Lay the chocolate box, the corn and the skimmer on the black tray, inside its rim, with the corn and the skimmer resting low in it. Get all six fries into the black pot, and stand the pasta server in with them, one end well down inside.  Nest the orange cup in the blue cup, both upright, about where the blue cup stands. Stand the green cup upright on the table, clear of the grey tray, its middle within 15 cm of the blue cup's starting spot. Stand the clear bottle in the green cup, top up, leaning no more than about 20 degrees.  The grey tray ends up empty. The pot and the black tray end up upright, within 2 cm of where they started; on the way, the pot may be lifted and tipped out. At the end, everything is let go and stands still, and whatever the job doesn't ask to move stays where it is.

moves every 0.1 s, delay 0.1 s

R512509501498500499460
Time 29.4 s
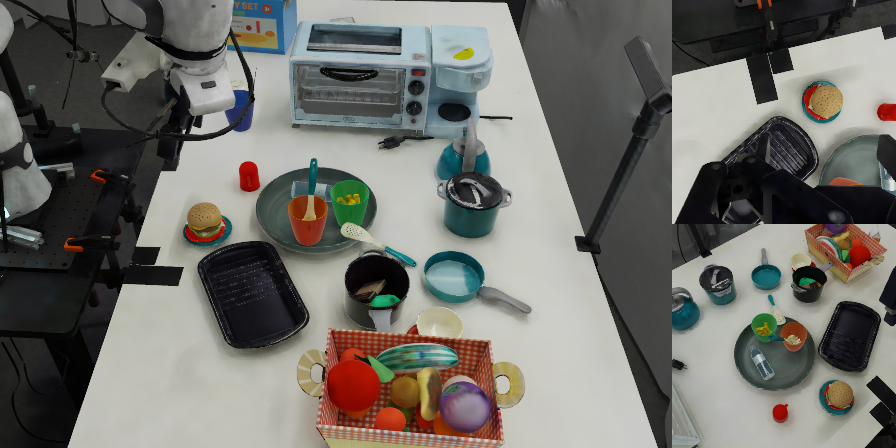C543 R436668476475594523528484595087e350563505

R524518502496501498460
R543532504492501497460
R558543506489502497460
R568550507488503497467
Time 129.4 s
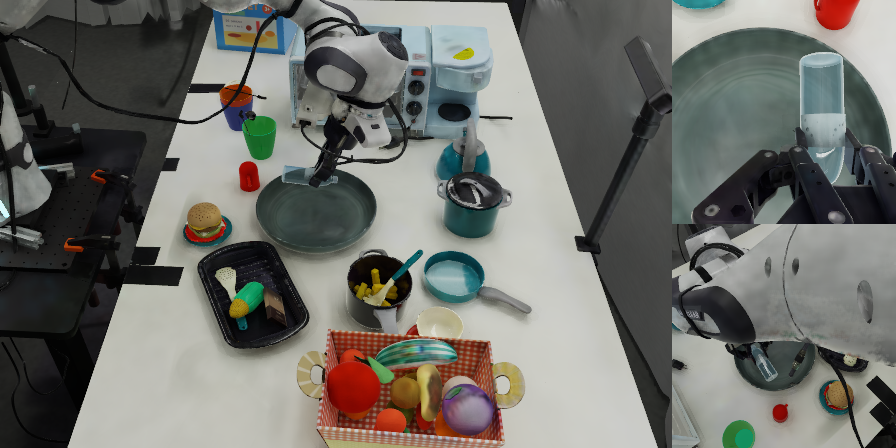C543 R487727529459591506514500599033e409607522

R505502500
R504502500
R503502500
R503502500
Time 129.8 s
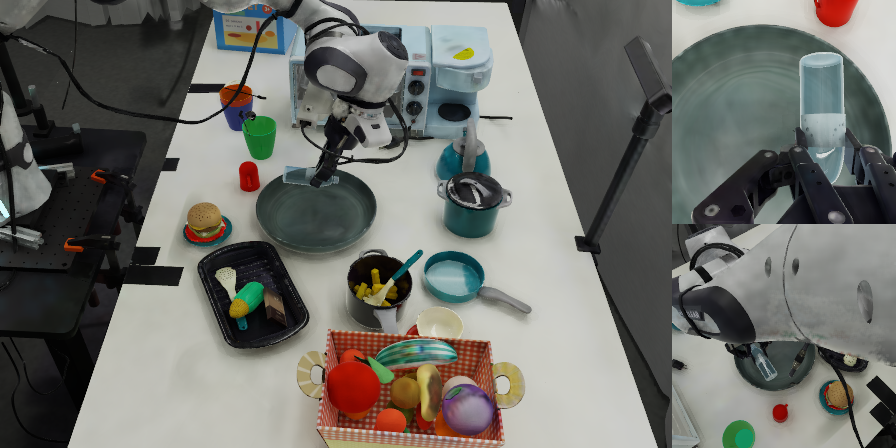C543 R487727529460591506514500599033e409607522

R502502500
R502502500
R502502500
R502502500
R502501500
R502500500
R502500500
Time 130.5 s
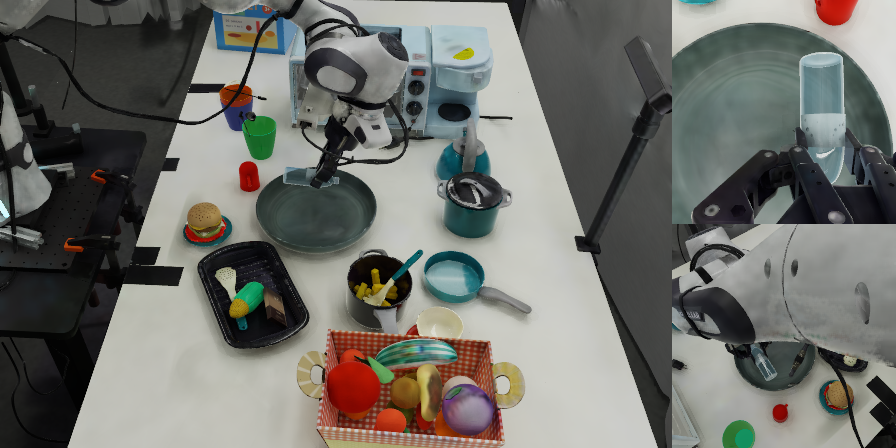C543 R488728529460591505514500599033e409608522

hold
hold
hold
hold
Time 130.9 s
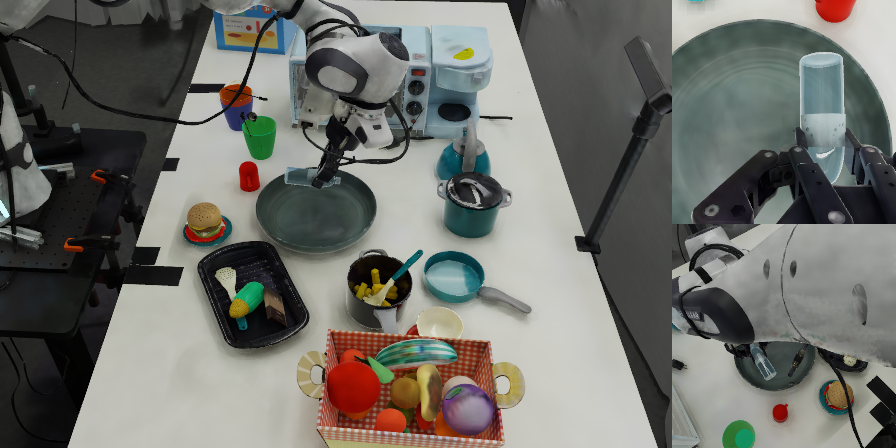C543 R488728529460592505514500599033e409606522

hold
R494488507505494495490
R490477513510487490490
R479469525520476481490
R466462535527469475490
R453459541532464472490
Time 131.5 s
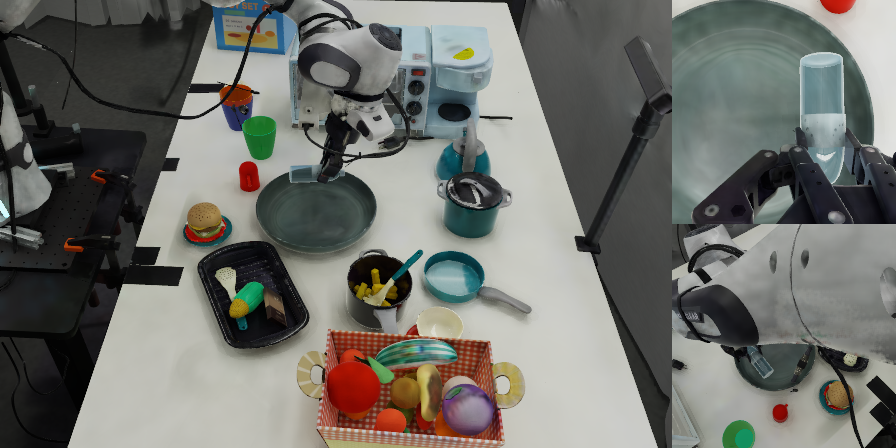C543 R490724535473595512494486599033e404599520

R445457540533462470490
R442459536532462469490
R451469521522473477490
R454473518520474477490
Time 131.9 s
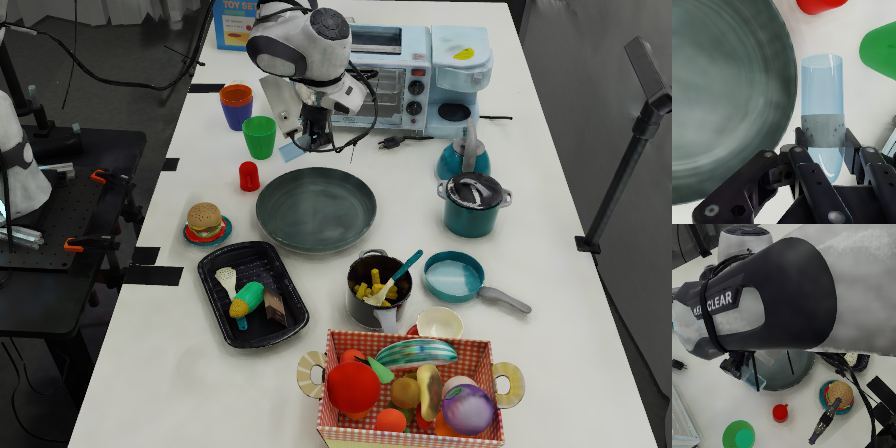C543 R481714548490592537453463580033e393584515

R464481513514481482490
R465480519518478479490
R471483514514482483490
R468479518518478479490
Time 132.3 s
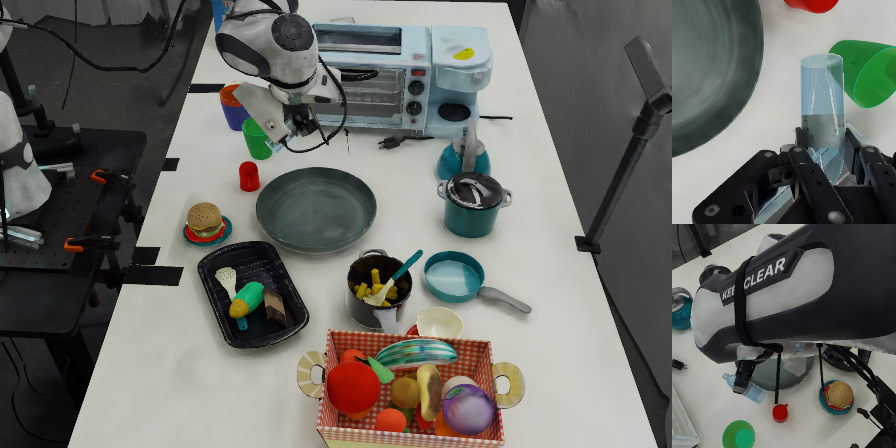C543 R474709554496585553431459560033e386578511

R473482513513483482490
R467479520518477478490
R462475527523471474490
R459477530528466470490
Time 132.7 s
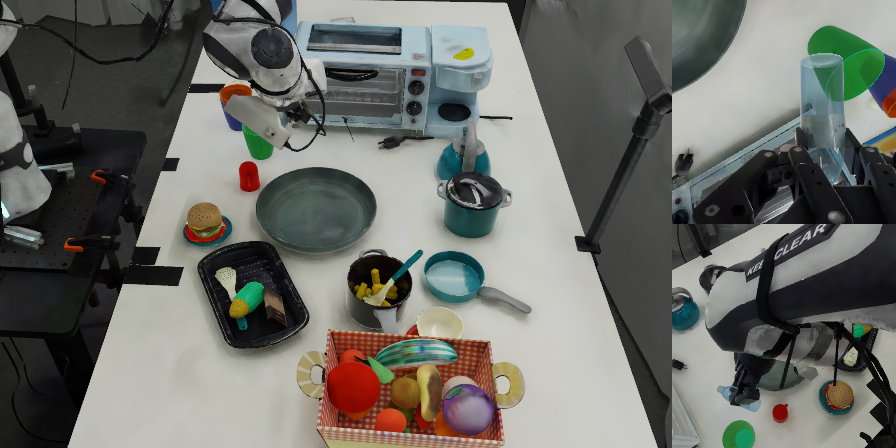C543 R467703562497571570410468529033e383576507

R460481529529465468490
R467488522526469471490
R475493518524474475490
R479502518517482482490
